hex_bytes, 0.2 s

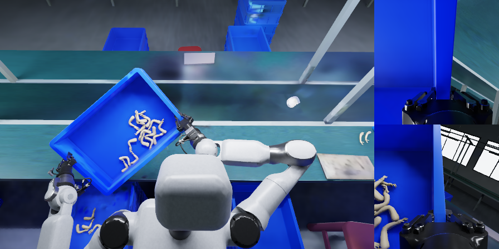R -57 822 643, -48 19 86, 76 -40 51, 16. L -603 922 460, -39 36 85, -76 39 -52, 16. Camera 1165, 0 82 57, 100 0 0

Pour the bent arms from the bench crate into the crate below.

8677A08148188347C8FFF8178927C07E97C27A6FFF
